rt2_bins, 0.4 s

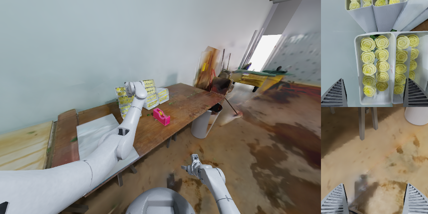R 416 -242 -214, 47 -2 -88, -1 -100 1, 119. L 819 323 314, 78 49 -39, -36 -16 -92, 119. Base. Camera 50 24 642, 84 -1 -55, 0 -100 2

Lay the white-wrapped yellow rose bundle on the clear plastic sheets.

0 128 128 128 128 128 128 0 143 133 118 126 126 126 3 128 128 128
